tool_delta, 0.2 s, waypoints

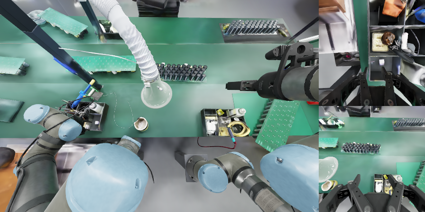R 318 358 214, -1 87 50, 100 0 2, 88. L -468 696 103, 0 100 0, 5 0 100, 47. Camera 789, 1 94 33, 100 -1 0

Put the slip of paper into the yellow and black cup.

L500525494500500500484
